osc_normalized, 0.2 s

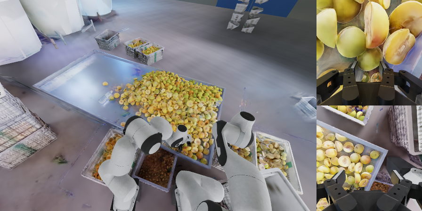R 268 -424 717, 0 1 -100, -100 -2 0, 85. L 343 -186 413, -3 -9 -100, -100 -4 4, 40. Camera -123 6 1545, 64 3 -76, 7 -100 2

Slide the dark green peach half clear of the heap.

[0.000, 0.000, 0.000, 0.000, 0.000, 0.000, -1.00, 0.009, 0.025, -0.001, 0.004, -0.003, 0.220, 0.05]
